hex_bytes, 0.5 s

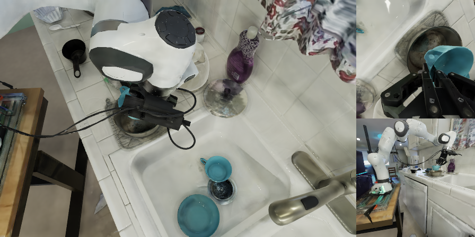R -80 583 335, -23 96 14, -95 -25 18, 4. Camera 896, 0 89 45, 100 0 0

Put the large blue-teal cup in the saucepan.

8267A594A80780C809FFF
